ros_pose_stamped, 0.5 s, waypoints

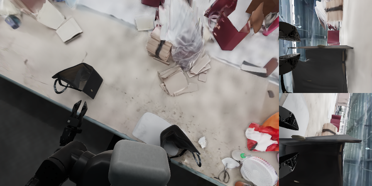R 161 -145 86, 96 27 -2, 27 -95 16, 55. L 228 472 148, 99 14 3, -14 99 0, 27. Camera 159 17 1117, 29 13 -95, 43 -91 0
right_pose: {position: {x: 0.1607, y: -0.1454, z: 0.0856}, orientation: {x: -0.698, y: -0.157, z: -0.698, w: 0.039}}
right_gripper: {position: 0.0549}
left_pose: {position: {x: 0.2285, y: 0.4719, z: 0.1480}, orientation: {x: -0.049, y: 0.694, z: 0.048, w: 0.717}}
left_gripper: {position: 0.0272}

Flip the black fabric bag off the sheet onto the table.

right_pose: {position: {x: 0.1977, y: -0.1347, z: 0.0749}, orientation: {x: -0.694, y: -0.153, z: -0.703, w: 0.040}}
right_gripper: {position: 0.0552}
left_pose: {position: {x: 0.1653, y: 0.4526, z: 0.1481}, orientation: {x: -0.077, y: 0.696, z: 0.074, w: 0.710}}
left_gripper: {position: 0.0279}
